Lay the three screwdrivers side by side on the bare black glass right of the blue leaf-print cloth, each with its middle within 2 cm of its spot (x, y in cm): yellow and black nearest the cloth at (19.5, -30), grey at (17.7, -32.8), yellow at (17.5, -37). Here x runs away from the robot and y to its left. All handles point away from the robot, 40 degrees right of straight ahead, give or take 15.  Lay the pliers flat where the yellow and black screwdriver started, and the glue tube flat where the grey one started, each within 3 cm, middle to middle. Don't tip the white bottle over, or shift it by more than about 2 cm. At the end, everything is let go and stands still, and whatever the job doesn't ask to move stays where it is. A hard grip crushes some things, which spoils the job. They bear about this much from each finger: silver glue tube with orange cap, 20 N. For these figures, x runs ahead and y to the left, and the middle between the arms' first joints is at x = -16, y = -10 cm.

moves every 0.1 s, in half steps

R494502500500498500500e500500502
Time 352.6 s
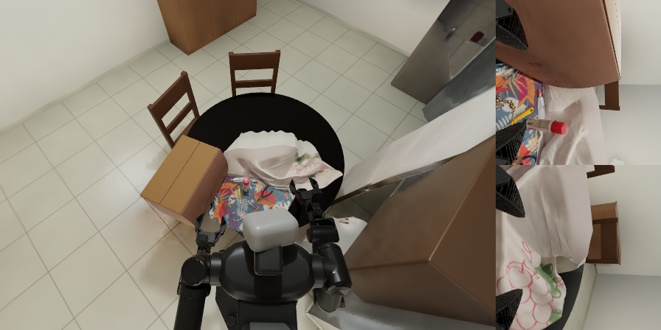C562 R574786383488528595599503512093e582777237 L457784333514525596599501485092e446732192

R478506504498492496500e501502508
R452514506496484494500e499504516
R431518509495476492500e498508524
R412526507493470488500e498508532
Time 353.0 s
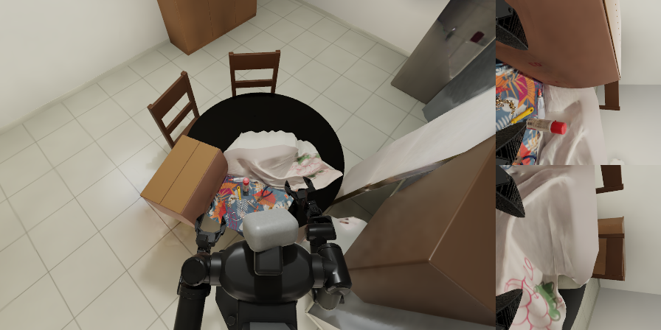C562 R564790384477532592597498524093e582778240 L457784333514525596599501485092e446732192

R398532504491464485500e499510538
R386536499489458483500e499510544
R383542491488456481500e500508550
R386544483486456477500e500508552
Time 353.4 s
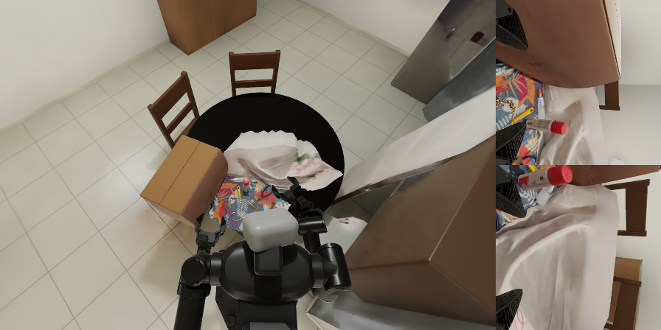C562 R542798383458545579585489552093e582780249 L457784333514525596599501485092e446732192

R394550472482454475500e498506556
R403546465482454473500e499504560
R419548460482458469500e499502560
R432544455480462469500e499500560
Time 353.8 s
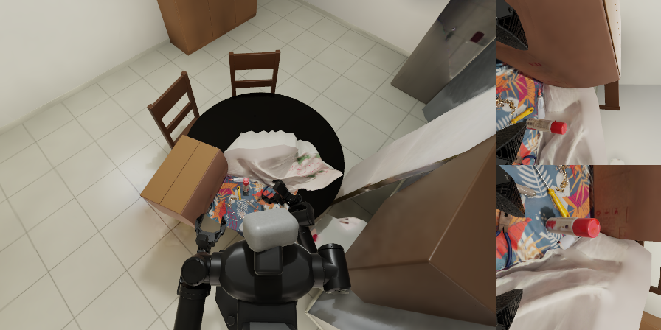C562 R525809374448564556562484577093e581780260 L457784333514525596599501485092e446732192

R448538454480466469500e499498562
R467532456481468467500e501494560
R479526460483472467500e500492558
R489518465486478469500e500490554
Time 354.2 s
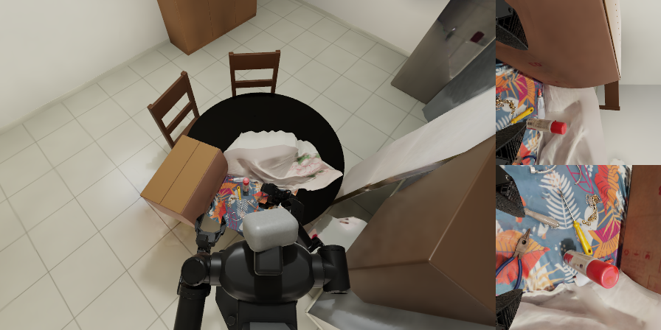C562 R520816365455582535541484590093e581779271 L457784333514525596599501485092e446732192

R497510466488484471500e500490552
R502504470490488473500e500488548
R504500476490490475500e499488544
R506498479492492479500e499488538
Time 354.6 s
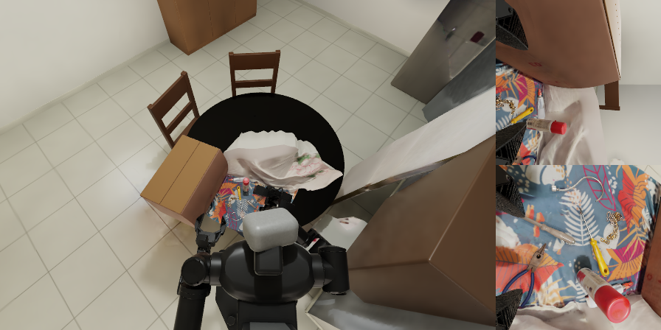C562 R521817359469592525531485594093e581777280 L457784333514525596599501485092e446732192

R507496485497494482500e500490532
R505496488497496486500e502492524
R503496492497496490500e502494520
R502498498500498494500e501496512
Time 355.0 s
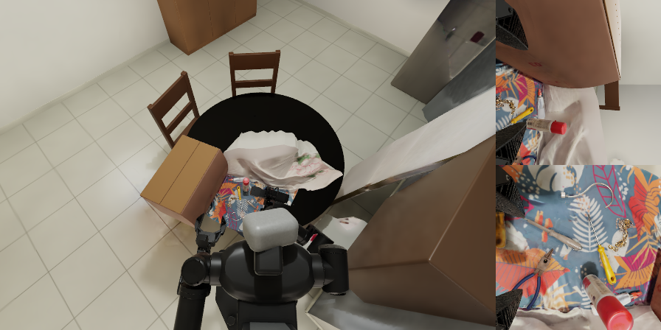C562 R522816356476595522527484595093e581776285 L457784333514525596599501485092e446732192

Re500498506
hold
hold
hold
hold
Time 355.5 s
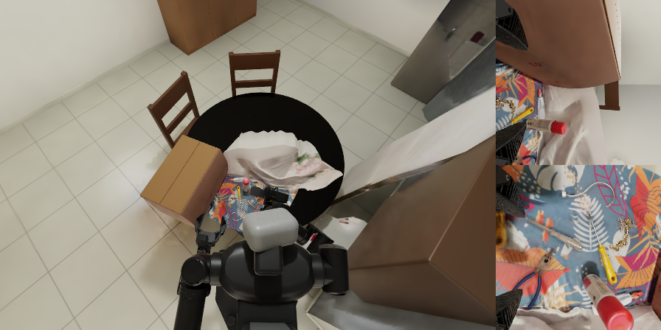C562 R522816356477595523527484595093e582776285 L457784333514525596599501485092e446732192

R504500496502490496460
R505500492501482492460
R507500487503472488460
R507498485505464486464e552476530
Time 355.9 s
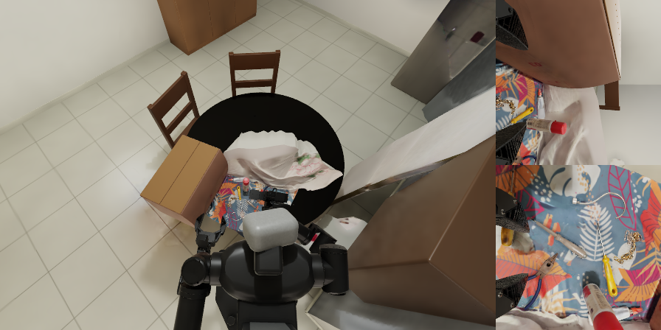C562 R523816354480596520511482598052e586774286 L457784333514525596599501485092e446732192

R509498485505462486480e559470536
R511496491507462483489
R509498489505464484500
R509498485505464484500
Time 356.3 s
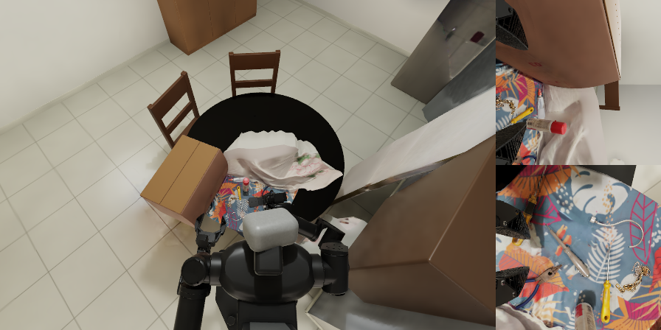C562 R525816351486597518483479596037e596769291 L457784333514525596599501485092e446732192

R509498485505462486500e542468527
R509498485505462486500e544464531
R511496491507462483500
R509498487505462484500
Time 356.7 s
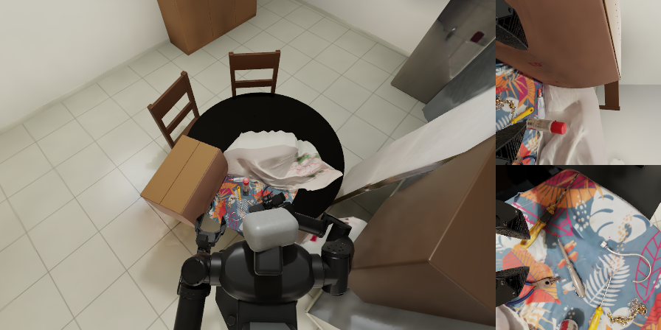C562 R528817348492598518455480587037e603763296 L457784333514525596599501485092e446732192

R509498485505464486500
R509498485505464486500e530462528
R509498485505462486500e529458532
R509496489507462483500
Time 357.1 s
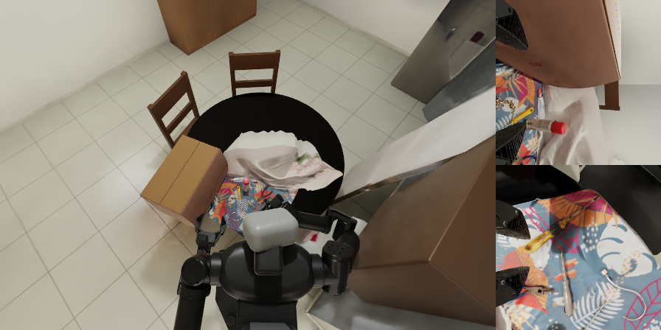C562 R530817345498598520432484572037e608757300 L457784333514525596599501485092e446732192

R509498487505462486500
R509500485503462486500
R509498489505464486500e516462527
R505498488505466486500e512460529
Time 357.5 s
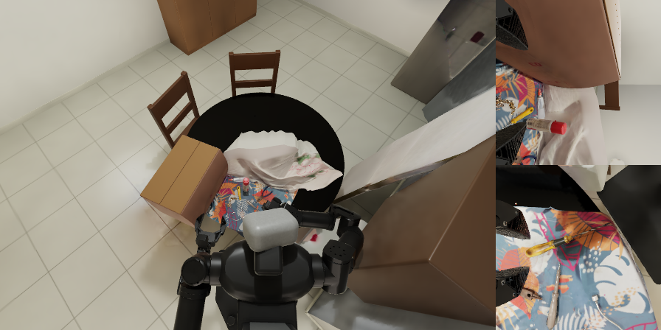C562 R532817342503597522415491551037e611752304 L457784333514525596599501485092e446732192

R506496494503476490500
R503498492503478492500
R505498492503474490500
R503500490503476492500e506472520
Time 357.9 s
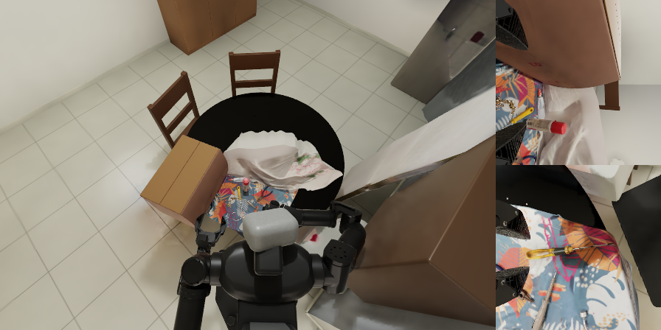C562 R533817340506597525407497536037e612748307 L457784333514525596599501485092e446732192

R504498494504480494500e506470522
R503498492503480492500
R502498494502488494500
hold
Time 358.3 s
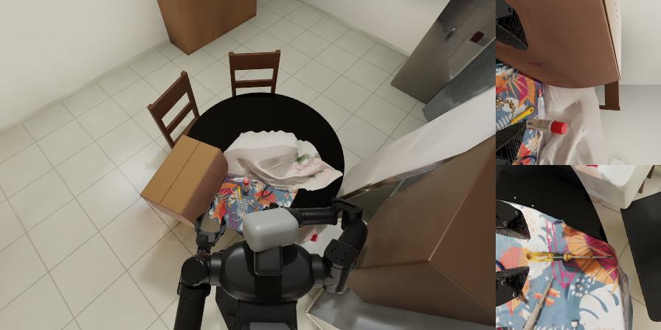C562 R534817339508596527404501527037e613744309 L457784333514525596599501485092e446732192

hold
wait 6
R498520506
R499540512
R501556514
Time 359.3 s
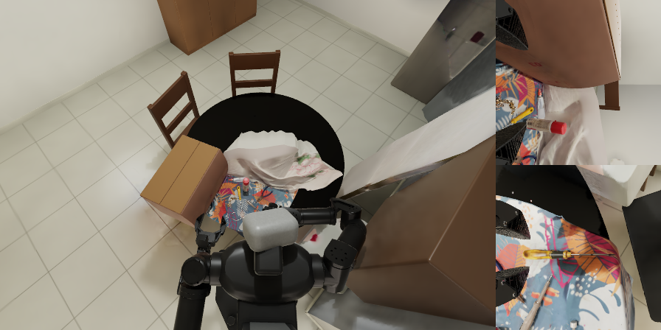C562 R533821341508596528403500526037e612745310 L457784333514525596599501485092e446732192

R501560514
R501550510e492502505
R502538506e494500504
R503530510
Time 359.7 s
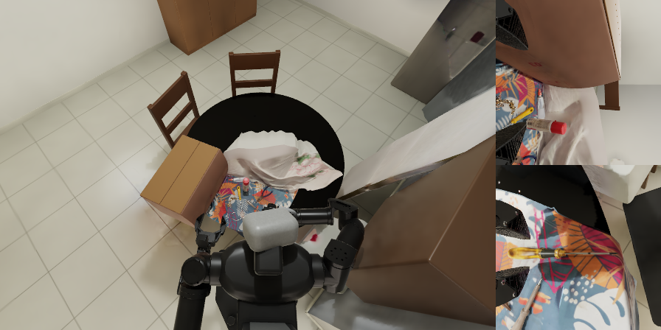C562 R533830343508596527403501526037e610746310 L457784333514525596599501485092e446732192

R503530510
R502520504498500500470
R502510498498500500470
R500502500500500502477
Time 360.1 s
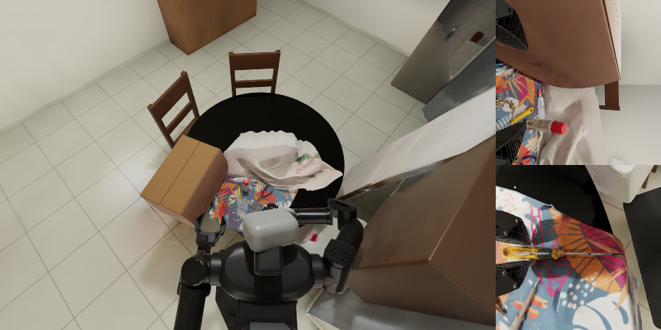C562 R533833344508596527403501525020e610747310 L457784333514525596599501485092e446732192

R500502502500500502487
R502502500500500500487
R500502500500500500487
R500480500
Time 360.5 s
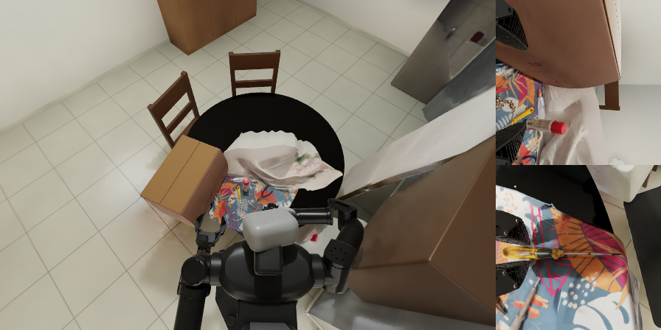C562 R533832344508596527403501525020e610746310 L457784333514525596599501485092e446732192

R500458500
R498430504
R498418506
R499446508
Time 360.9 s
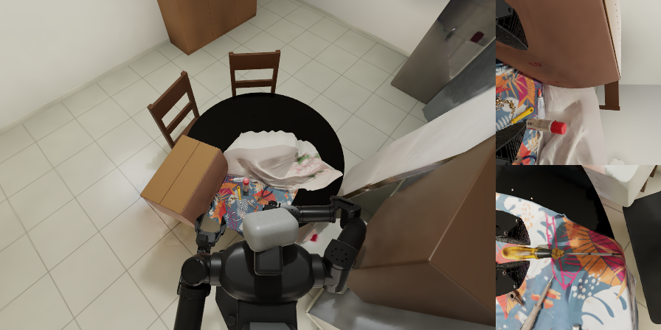C562 R533821343508596527403501525020e612743311 L457784333514525596599501485092e446732192

R499478508
hold
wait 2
R500500500e500494504
R500504496496500502490e503480512
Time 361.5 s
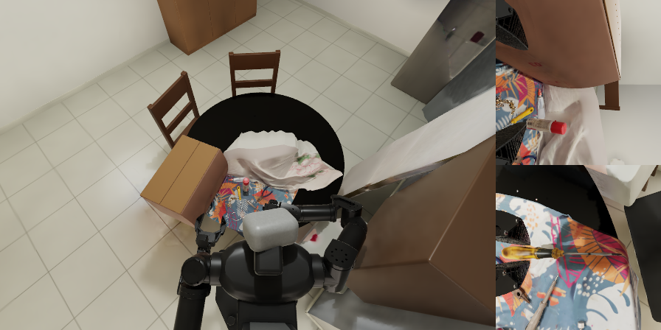C562 R533820343507596526403500525020e612740312 L457784333514525596599501485092e446732192

R501512492490502505490e506460522
R514516495490506505490e508440529
R534520503492510503490e510422531
R561520511492518501490e512410529
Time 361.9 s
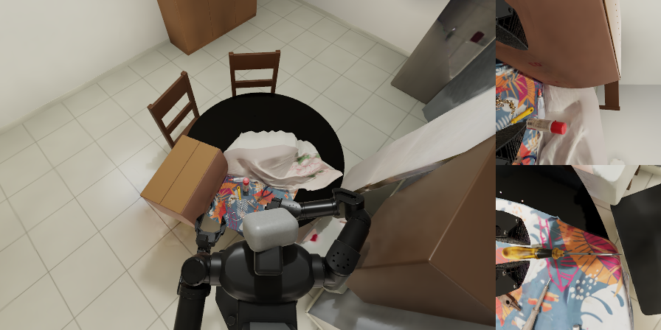C562 R537824342504598518405498532020e613729317 L457784333514525596599501485092e446732192

R586514527496526498490e514400523
R610506544502532494490e513398515
R627498554507536489490e513402507
R633490558511538489490e512410499
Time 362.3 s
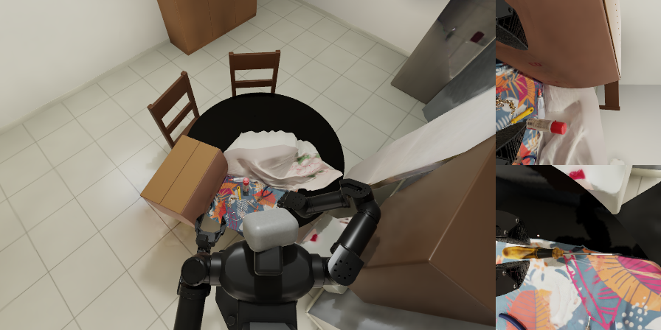C562 R558825350511598517416500554020e616710320 L457784333514525596599501485092e446732192

R624484553513534491490e512420493
R604480542511526491490e509438491
R568484525508516493490e506462494
R529492512504506498490e504484496
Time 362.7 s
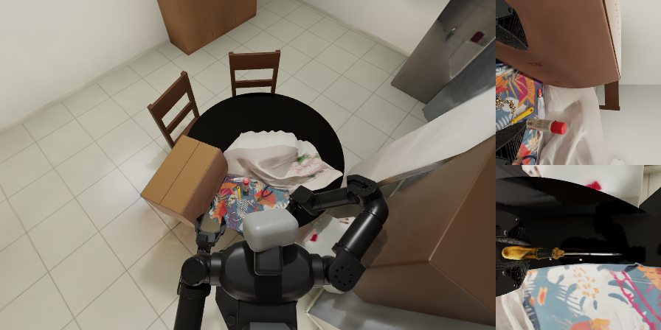C562 R575822356519596520425500567020e617700319 L457784333514525596599501485092e446732192

R508498503
hold
hold
hold
R500518502
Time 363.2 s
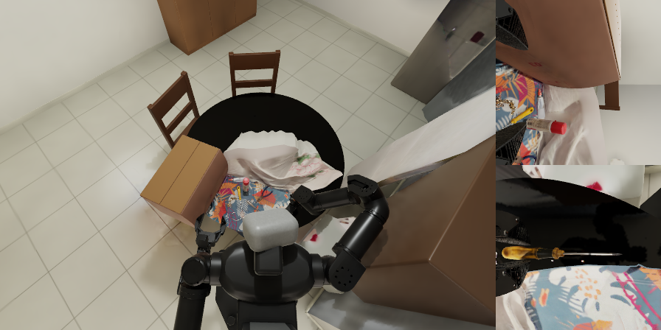C562 R575822357519596521425500567020e618700319 L457784333514525596599501485092e446732192

R500532502
R500536496
R500530496
R500524498
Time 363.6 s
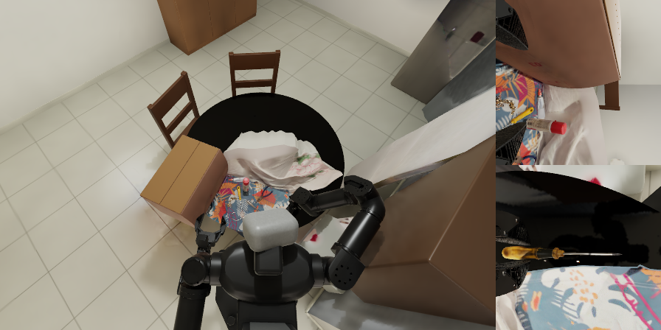C562 R575828357519596521425500567020e616703320 L457784333514525596599501485092e446732192

R500520500
R500516500
R500514500
R498516500
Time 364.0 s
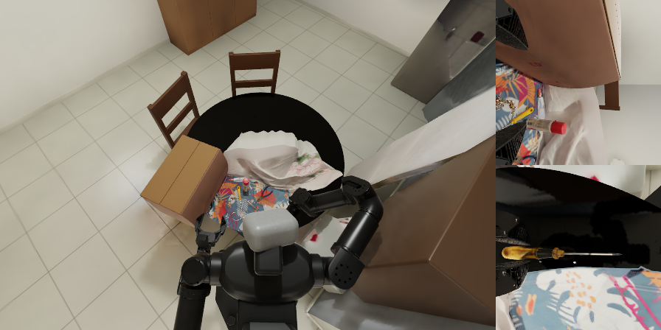C562 R576831357519596521425500567020e615705321 L457784333514525596599501485092e446732192

R498516500
R498514500
R498508500500500500514
R498504500500500500510
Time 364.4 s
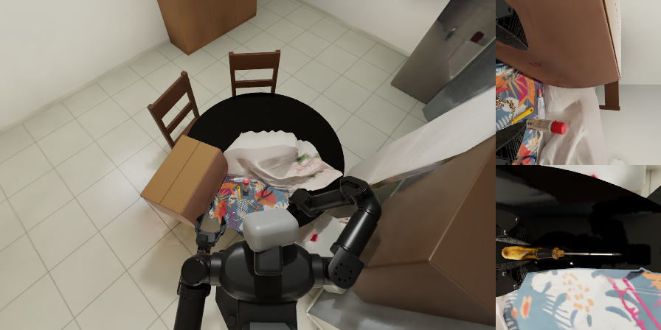C562 R576833356519596520425500567024e615707321 L457784333514525596599501485092e446732192

R498500502500500500508
hold
hold
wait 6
R500476498500500500508
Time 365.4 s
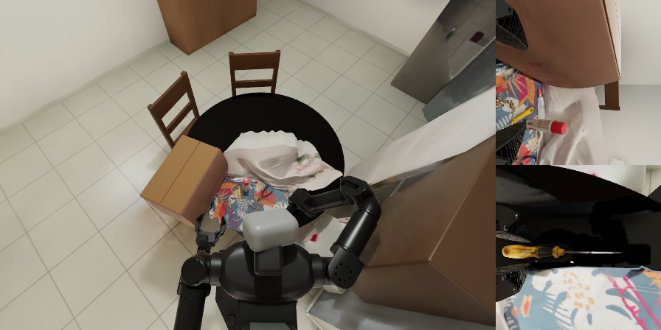C562 R575833357519596520425501567030e615706321 L457784333514525596599501485092e446732192

R500450498500500500508
R477434508496502504506
R453434512493504509500
R431454521495504510500
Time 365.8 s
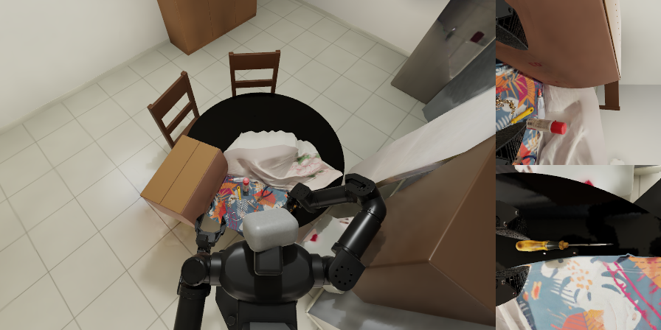C562 R569822357516597516427501568036e615701321 L457784333514525596599501485092e446732192

R427478522495502508500
R427492516494502506500
R427494516494502506500
R425494516494502506500
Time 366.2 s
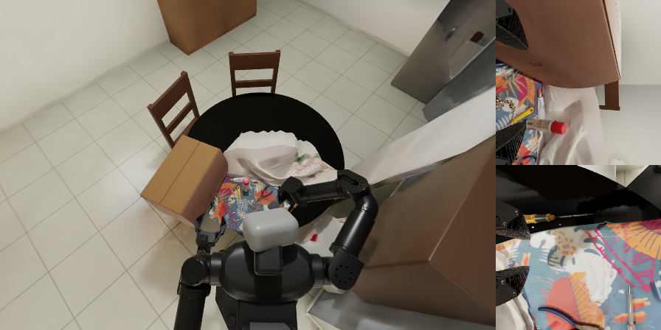C562 R555820360511599511428501569036e608702325 L457784333514525596599501485092e446732192

R427494516494502506500
R427494514494502506500
R427494516494502506500
R427494516495502508500
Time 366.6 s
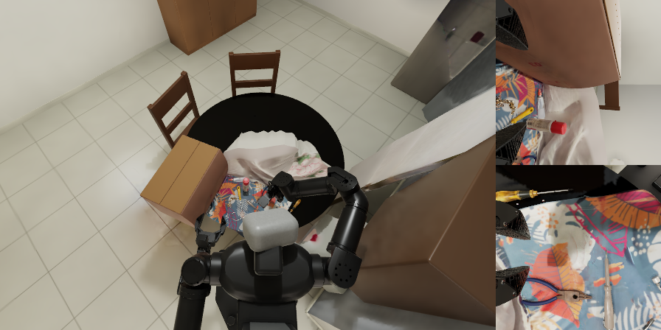C562 R540819363507600507429500570036e599705329 L457784333514525596599501485092e446732192

R431496513494502506500
R441496511494502504500
R449496510494502504500
R461496511496502504500
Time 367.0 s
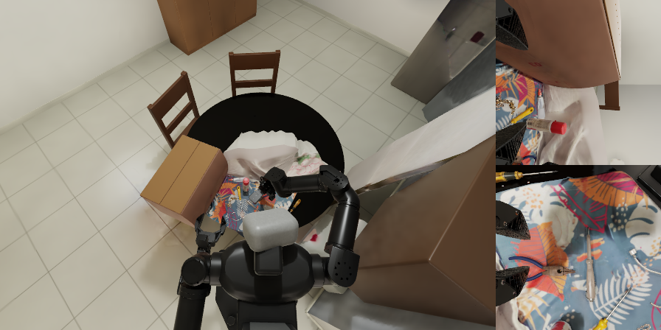C562 R530818364504600503430501571036e593707332 L457784333514525596599501485092e446732192

R471498508
R476500504498500502500
R480500502
R484498503498502502500
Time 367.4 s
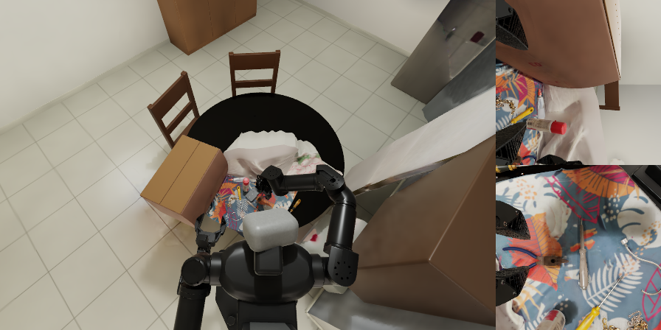C562 R524818366502600501430500571036e589709332 L457784333514525596599501485092e446732192

R484498503
R486498505
R486500503498500502500e496516500
R486500503e498518500
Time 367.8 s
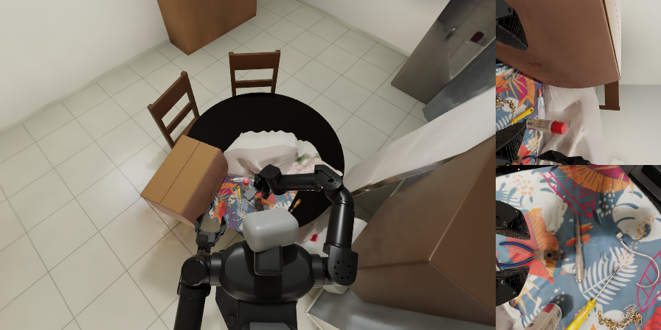C562 R521817366501600500430500572036e587710333 L457784333514525596599501485092e446732192

R492500501
hold
hold
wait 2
R500520502
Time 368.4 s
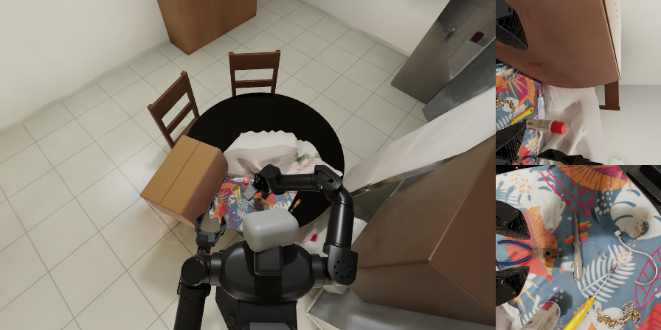C562 R520818367500600500430500572036e587712333 L457784333514525596599501485092e446732192

R500540502
R502556498
R504558498
R504548498
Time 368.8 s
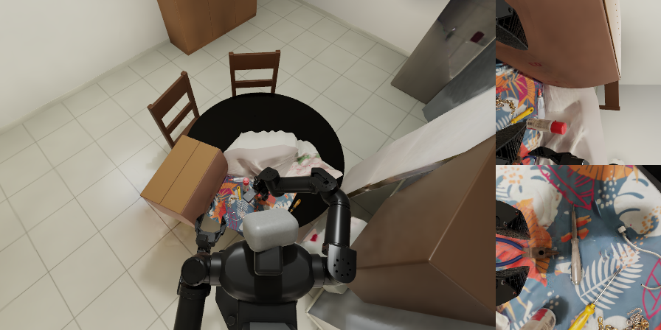C562 R520827367500600500430500572036e585717332 L457784333514525596599501485092e446732192

R502538500
R500532500e498534494
R502532500e499534492
R502520496498502500471
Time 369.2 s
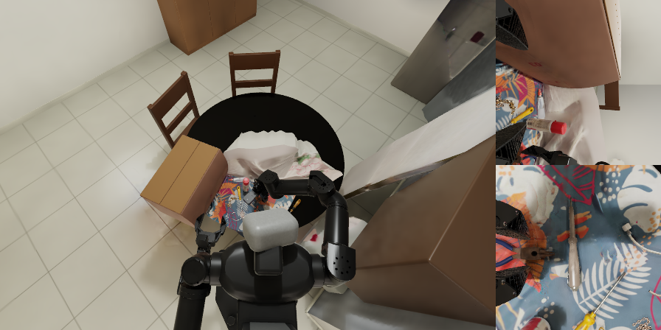C562 R521833366501600500430500572033e584722332 L457784333514525596599501485092e446732192

R500506500500502500471
R498500502500502500477
R498500500500500500490
R498500500500500500490
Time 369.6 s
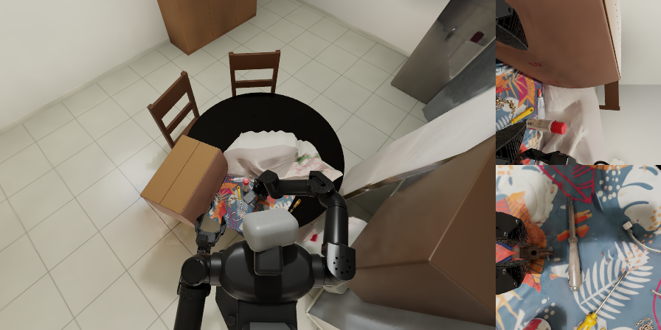C562 R520834367501600500431501572018e584722332 L457784333514525596599501485092e446732192

R500500500500500500490
R500480500
R500458500
R498430504
R498416506
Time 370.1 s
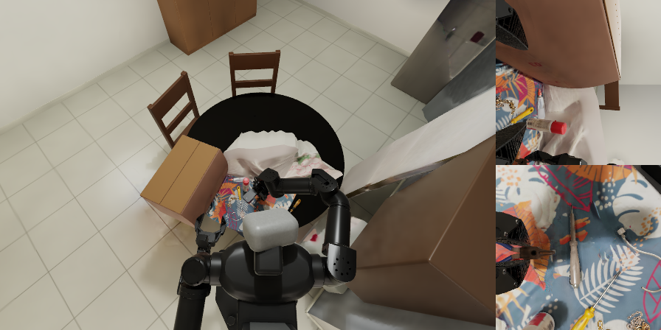C562 R521825366501600499431501572018e586719332 L457784333514525596599501485092e446732192

R498444506
R500478506
hold
hold
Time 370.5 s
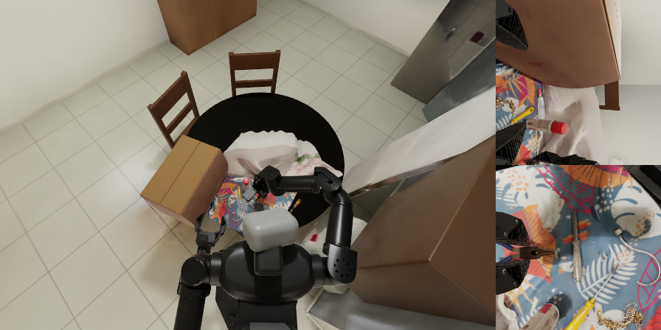C562 R520820366501600500431500572018e588715332 L457784333514525596599501485092e446732192

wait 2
R506500479500494500490
R511502455500488500490
R513504437500484500490
R515502431500482500490
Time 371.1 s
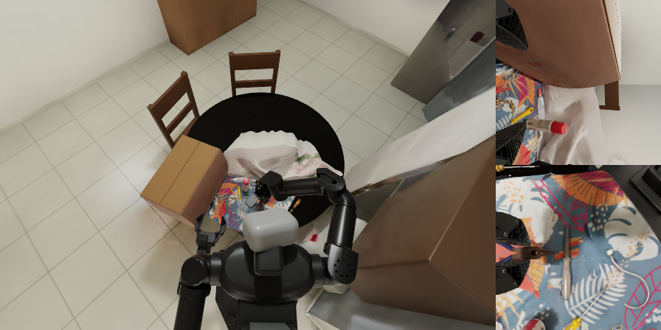C562 R522820357501600500425501566018e592714331 L457784333514525596599501485092e446732192

R513502433500482500490
R513502433500482500490
R513502431500482500490
R513502433500484502490
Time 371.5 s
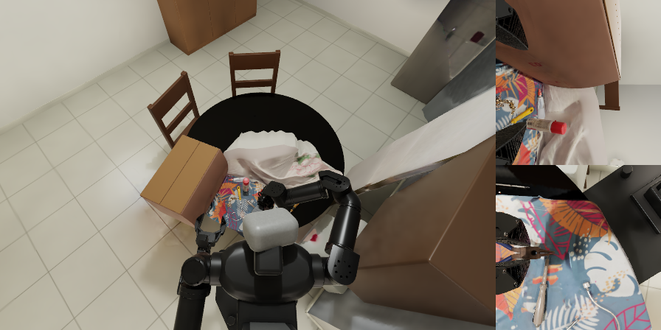C562 R525821343501600500418501557018e596712330 L457784333514525596599501485092e446732192

R513502433500484502490
R517502431500482500490
R515502433500482500490
R510518449500482500490
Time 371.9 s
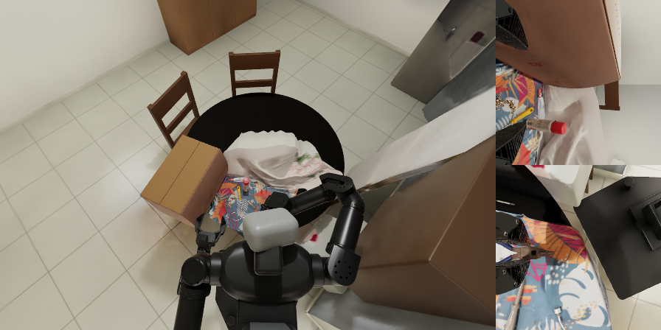C562 R528822330501600500411500546018e599711329 L457784333514525596599501485092e446732192

R505532465500484500490
R506536473500486500490
R502524480500490500490
R501520490
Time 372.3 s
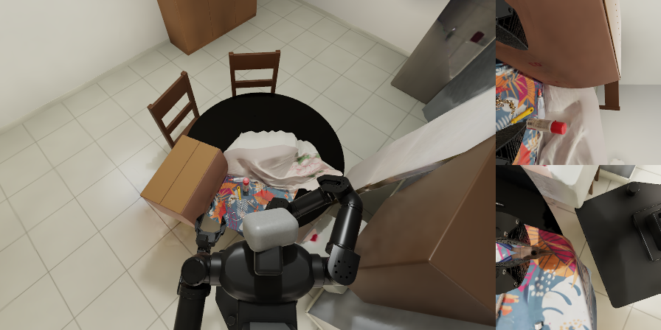C562 R529827326501600501408500539018e598713329 L457784333514525596599501485092e446732192

R498522496
R500522498498498500490
R498516498
R498514502
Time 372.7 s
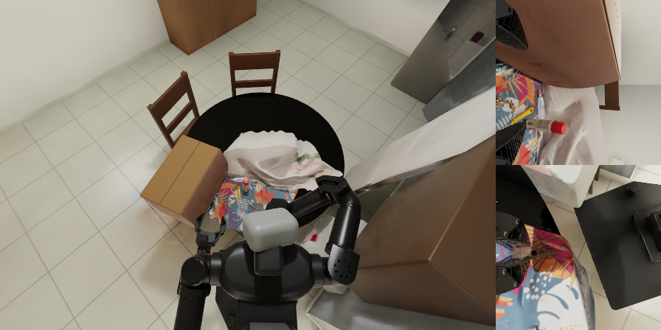C562 R529830326501600500408501538018e597715330 L457784333514525596599501485092e446732192

R498516500
R498518498
R498516498
R498510498500498500514
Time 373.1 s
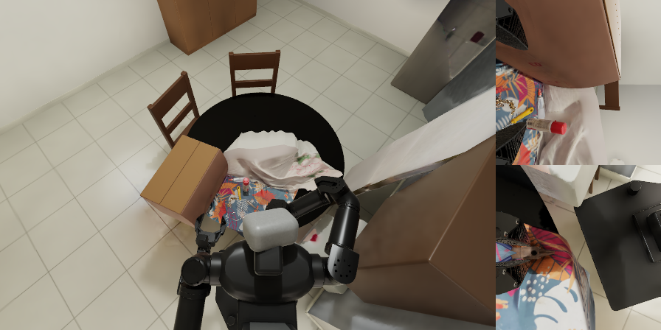C562 R529833326501600500408501538018e597716330 L457784333514525596599501485092e446732192

R498504500500498500510
R496502498500498502508
hold
hold
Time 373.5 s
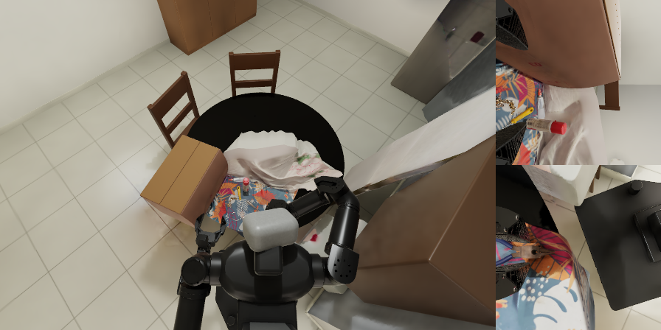C562 R529833326500600500407500537027e597716330 L457784333514525596599501485092e446732192

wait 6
R500476500500498500506
R500450500502496500506
R498442506506482500505
R497448508510468501500
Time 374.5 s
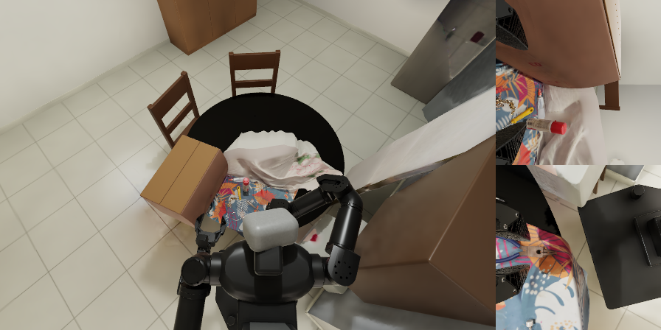C562 R528825325499600502404499528032e598710330 L457784333514525596599501485092e446732192

R493464519510464501500
R490474527510464501500
R483484541512464501500
R477490546512462501500
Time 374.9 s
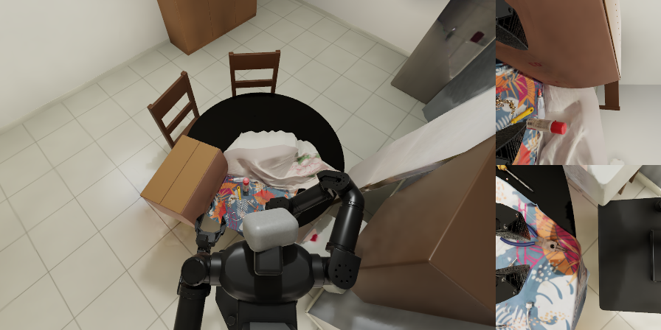C562 R526821329497600507400496505032e596703331 L457784333514525596599501485092e446732192

R476494548512464501500
R476494548512464501500
R476492548510464501500
R476492548510464501500
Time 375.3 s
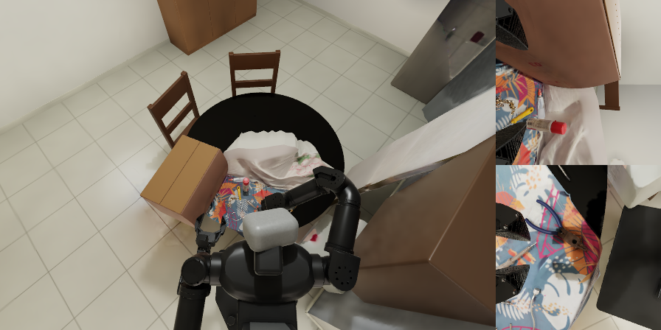C562 R520820337492599513404495474032e590698332 L457784333514525596599501485092e446732192

R476492550512464501500e484494503
R476492548512464501500e488500503
R469492544510464503500
R471492540510466503500
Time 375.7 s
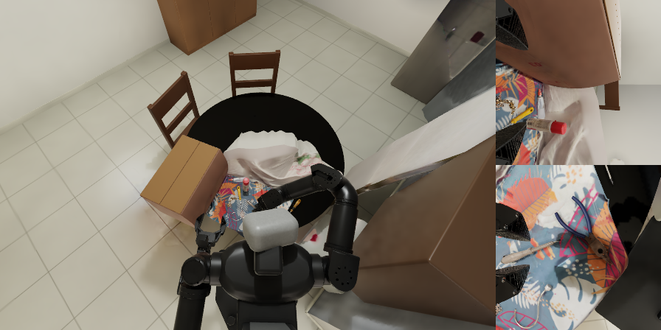C562 R514819345486598517414497448032e587697333 L457784333514525596599501485092e446732192

R482492531508480501500
R488494527506484500500e500512502
R488496523506482500500e504516502
R482496523504486504500
